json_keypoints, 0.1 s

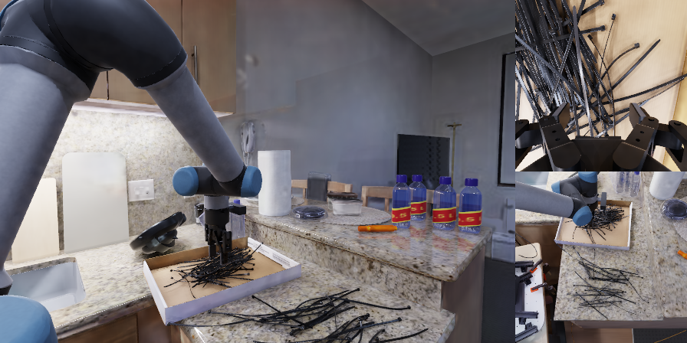R 474 342 71, -1 -1 -100, -14 -99 1, 69. Camera 43 -302 384, 68 73 -7, 73 -68 -2
{"arm": {"points": [474.9, 343.3, 191.1, 479.8, 386.5, 70.8, 467.7, 298.2, 71.5]}}

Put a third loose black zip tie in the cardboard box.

{"arm": {"points": [475.4, 343.8, 195.2, 482.2, 395.5, 75.1, 467.9, 291.5, 75.3]}}
